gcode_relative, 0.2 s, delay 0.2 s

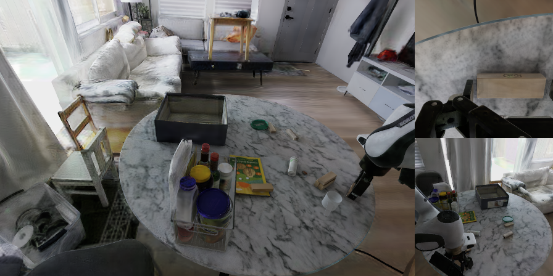R 366 -262 12, 0 0 -100, -13 99 0, 88. Camera 361 470 583, 59 -53 -61, -63 -77 6

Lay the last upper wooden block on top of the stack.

G91 G1 X-0.2 Y0.2 Z-0.5 A0.0 B0.0 C0.0 S88.0
